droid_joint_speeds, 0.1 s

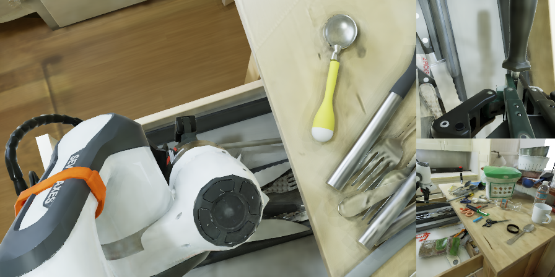R joints 19 23 12 -133 38 162 20, 459 299 -85, 1 33 -94, 45 84 30, 9. Camera 434 189 766, 8 12 -99, 84 -55 0

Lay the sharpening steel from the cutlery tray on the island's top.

[0.43, -0.24, -0.17, -0.31, 0.15, 0.42, 1.18, 1.00]
